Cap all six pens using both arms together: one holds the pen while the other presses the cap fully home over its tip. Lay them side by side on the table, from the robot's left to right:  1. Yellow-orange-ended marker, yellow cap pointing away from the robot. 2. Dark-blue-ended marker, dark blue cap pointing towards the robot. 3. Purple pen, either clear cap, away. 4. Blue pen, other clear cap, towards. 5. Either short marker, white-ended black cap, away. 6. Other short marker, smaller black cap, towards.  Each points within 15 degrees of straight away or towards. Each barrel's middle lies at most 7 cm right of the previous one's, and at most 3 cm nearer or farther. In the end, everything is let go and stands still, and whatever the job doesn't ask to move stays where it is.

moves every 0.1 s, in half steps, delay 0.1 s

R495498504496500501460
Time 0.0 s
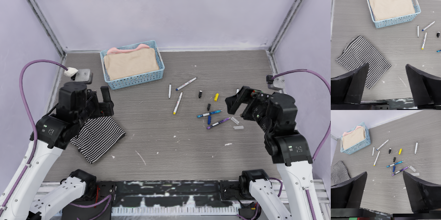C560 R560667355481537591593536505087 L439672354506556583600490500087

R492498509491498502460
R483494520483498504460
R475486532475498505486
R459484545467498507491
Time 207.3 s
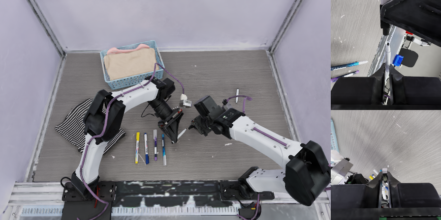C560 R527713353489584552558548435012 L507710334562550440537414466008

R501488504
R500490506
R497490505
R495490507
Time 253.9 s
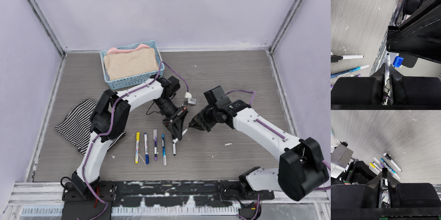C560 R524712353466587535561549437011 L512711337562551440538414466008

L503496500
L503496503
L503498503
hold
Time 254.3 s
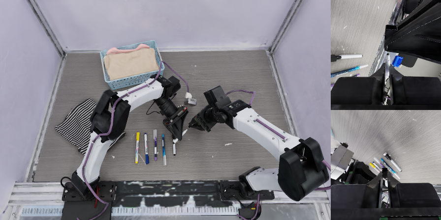C560 R524712353466587535561549437011 L512710337561551440538414466008

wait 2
R496500495500498500490
R491500492501496502490
R491500492
R487500488500494500490
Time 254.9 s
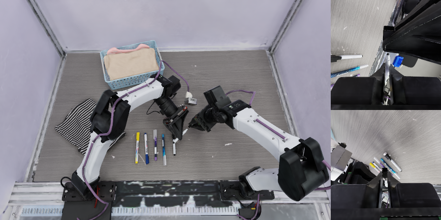C560 R524712352466587535561549437011 L512710337562551440537414465008

R486500486502494499490
R487500488502494499490
R491500492
R497500497
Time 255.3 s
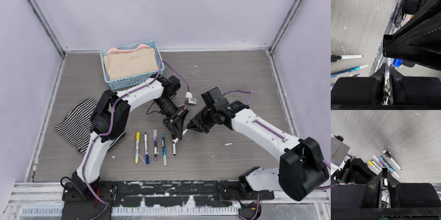C560 R522712351465587534563549439011 L512710337561551440537414465008

hold
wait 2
R493500495501498502490
R489500491501496502490
R489500491
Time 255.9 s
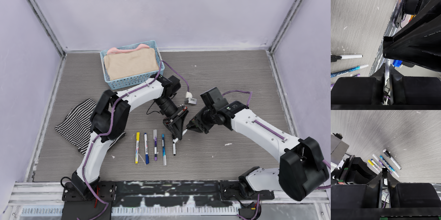C560 R521712350465587533564548440011 L512710337561551440537414465008

R492500494
R496500498
R496500498
R496500498
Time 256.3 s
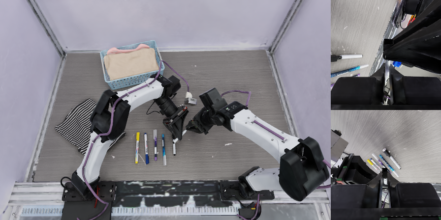C560 R521712349465588533565548441011 L512710337561551440537414465008

R496500498
R496500498
R496500498
R496498498
R496498498
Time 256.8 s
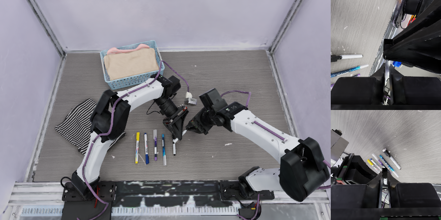C560 R521712349465587534565549441011 L512711337561551440538414465008

R497498500
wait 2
R496498498
R493498495498498501490
R491498492498496501490
R489498491 L503500503502500499493
R489498491497494503490 L504500505502500496493
R490498488495494504490 L506498508503500495493
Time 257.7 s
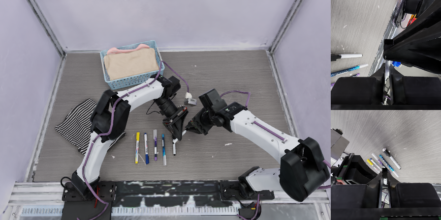C560 R520712349465587534565549441011 L512711336561551439538414466008

R488498486495494504490 L508498509505500493493
R487496485494494505490 L509498511506500492493
R485498482494492505490 L510498512506500492493
R483496480492492506490 L512498514508500491493
R483496477492490506490 L513498515509500489493
R482496476491490508490 L514498517509500489493
R480496473489490509490 L515498518511500488493
R480496470489488509490 L515498521512500487493
R479496468488488510490 L518498524512498487493
R476496465488486510490 L519498523513498484493
R475496464486486512490 L520498527513498484493
R475496464486486512490 L519498526513498484493
R475496464486486512490 L519498526513498484493
R475496464486486512490 L521498524513498484493
R475496464486486512490 L521498524513498484493
R476496465486486512490 L521498524513500484493
R476496465488486510490 L521496524513500484493
R476496465488486510490 L521496524513500484493
R476496465486486512490 L521496524513498484493
R476496465486486512490 L521496524514498486493
R476496465486486512490 L521496524514498486493
R476496465486486512490 L519496523513498484493
R476496465486486512490 L519496523511498485493
R476496465486486512490 L519496523512498487493
R500500500500500500490 L500500500500500500493
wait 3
R497500497 L501500504
R495500494498498501490 L502500506503500497493
R495500491497496503490 L504500507
R494500490495496504490 L506500508505500496493
R492500488495496504490 L508500509505500496493
R490498485494494505490 L508500509505500493493
R489498483494494505490 L509498514506498492493
R489498481492494506490 L510498515506498492493
R488498479492492506490 L512498514508500491493
R486498478491492508490 L513498515509500489493
R484498474491490508490 L516498516509500489493
R482498473489490509490 L515498518511500488493
R483498470489490509490 L517498520511500488493
R481498469488488510490 L518498521512500487493
R479498466488488510490 L519498523514500486493
R477496464486488512490 L521496524514498486493
R477496464486488512490 L521496524514498486493
R479496466486488512490 L521496524514498486493
R477496464486488512490 L519496523514500486493
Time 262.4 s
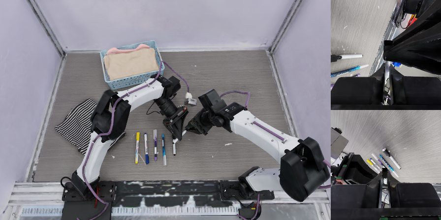C560 R520712349465587534565548441011 L512711336561551439537414466008

R477496464488488510490 L519496523514500486493
R479496466488488510490 L519496523514498486493
R479496466488488510490 L519496523514498486493
R479496466488488510490 L519496523512498487493
R481496469488488510490 L517496520511498488493
R481496469488488510490 L517496520511498488493
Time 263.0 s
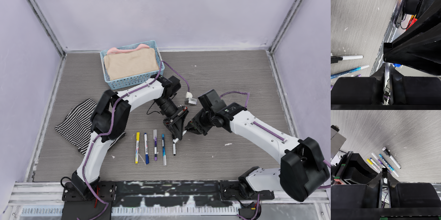C560 R520712348465587533565548441011 L512711337562551440536414465008

R481496469488488510490 L517496520511498488493
R480496467488488510490 L517496520511498488493
R480496467488488510490 L517496520511498488493
R480496467488488510490 L517496520511498488493
R481496469488488510490 L517496520511498488493
R481496469488488510490 L517496520511498488493
R481496469488488510490 L517496520511498488493
R480496467488488510490 L517496520511498488493
R485496476491490508490 L513498515508500491493
R489496483494492505490 L509498508506500495493
R495496494495496504490 L504498502503500497493
R500496503500500503490 L500500497498500501493
R505496509503502500490 L496500495497500503493
R509496516504504499490 L492500491495500507493
R507496515 L494500492495500507493
R505496512 L495500494497500505493
R505496512503502500515 L493500495497500505493
R506496513503502500515 L493500495497500505493
R505496512503502500513 L493500495497500505493
R510498515505504496500 L492498494495500507493
R519488513505506496500 L492498494495500507493
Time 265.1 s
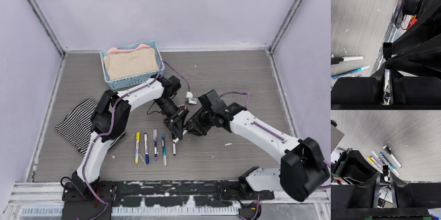C560 R519712348463587532564549441024 L513711337562551440536414464008

R523478509505506496500 L492498494495500507493
R535452507506504495500 L494498492495500504493
R545432504505502493500 L495498494
R560420509507494486500 L496500495501502502493
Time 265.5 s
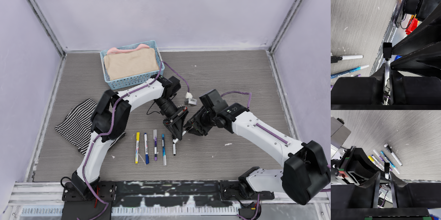C560 R519708347461586533564551442024 L512711337561551439537414465008

R571420513512484480500 L496502495504504502493
R569446507508480475500 L496504495506504500493
R570466506508472469506 L496508495514512498493
R572478507510464465506 L496514493522518495493
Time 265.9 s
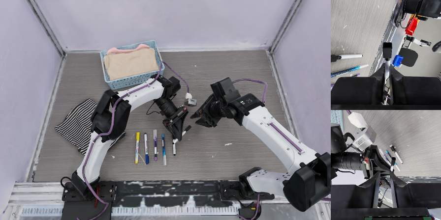C560 R526695351462584538568553449025 L512711336561551439537414466008

R575486518513458463500 L495518488533528493493
R576494528515454461500 L494522487539534491493
R573506530513450460500 L494522490545538488493
R571510532513448460500 L492520494549542487493
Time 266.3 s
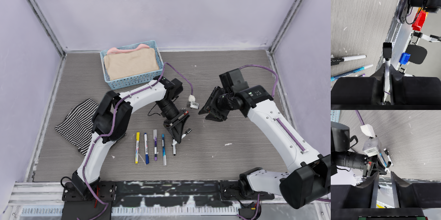C560 R534692354466586539581547466030 L511714334555556438531417454008

R569510536515448459500 L490516498551544486493
R570510540516448460500 L490512501552546485493
R571514544516448460500 L493506504551546483493
R576516546515450461500 L492500506551546483493
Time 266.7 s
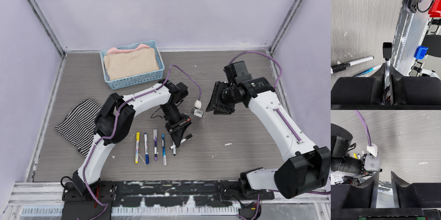C560 R541693359470587538593536490030 L510719332546564438517426435008

R575520549513450460500 L492494509551548480493
R575520552513448460500 L495490512551550480493
R574520553513448460500 L496488514551550480493
R575520555515450461500 L494490515550552481493
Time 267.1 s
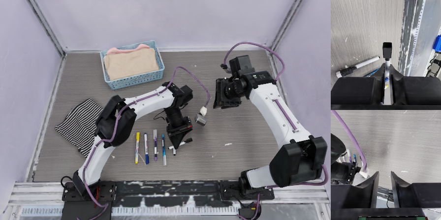C560 R549695366474589537596522515030 L509722332537573442498438422008

R572518552513456466500 L496488517548552483493
R567516551513460468500 L497486518547552484493
R556510544511470473500 L497486518547552484493
R546506539509476477500 L498482520545554483493
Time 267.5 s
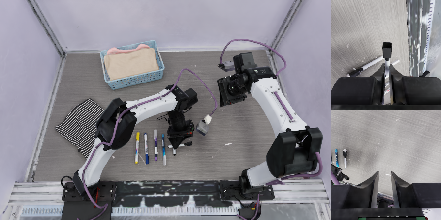C560 R556699371476591535593510536030 L508724332528580447476452415008

R539502530509486482500 L500480521544554484493
R532500525507494486500 L501480523544554484493
R531498521505498488500 L501482523542554485493
R528500518504502489500 L502482521542556488493
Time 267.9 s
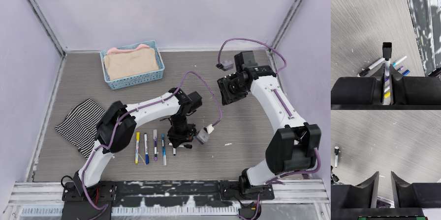C560 R558699374477591536590505544030 L508725333520587454454467418008

R527500516502502490500 L502480521542556488493
R526500515502504490500 L505480522541556489493
R523500515501504492500 L505480522541556489493
R515498508500502494500 L507480523538556489493
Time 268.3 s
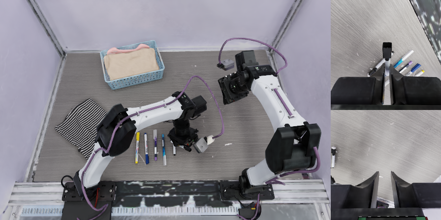C560 R560699375479591537590503544030 L509725334513592462434480428008

R508498504 L507480523539558491493
L509480523539558491493
L509480523538558492493
L511480522538558492493
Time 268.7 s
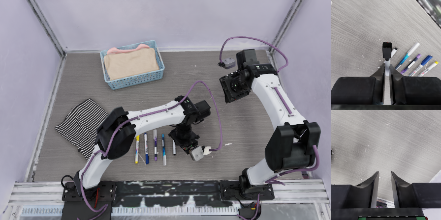C560 R562699376482591537590500544030 L510725335506596472417489445008

R497500497 L514480522538558492493
R497500497 L514482522536558493493
R497500497 L518484521536558493493
R499500496 L518486521535556494493
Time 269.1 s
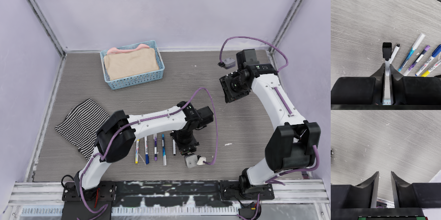C560 R562699376482591538590500544030 L511725336501598482405495468008

R499502496 L514494520533550496493
R499502496 L513498518530540495493
R497502497 L513498518526532494493
L513490518520522493493
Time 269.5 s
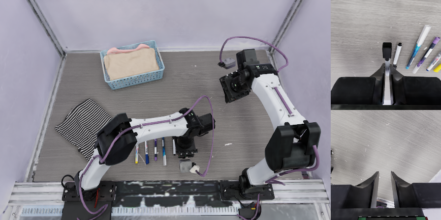C560 R562699376482591537590500544030 L512729336496600491401495489008

L511488517516514491493
L510488515515510493493
L506494513512508492493
L505498512513506494493
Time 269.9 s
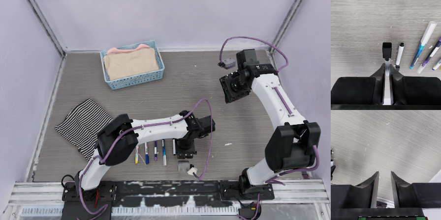C560 R562699376482591537590500544030 L513730337497600494400496495008

L503496510512504492493
L505490509510504494493
L506484510510504494493
L506480510510504494493
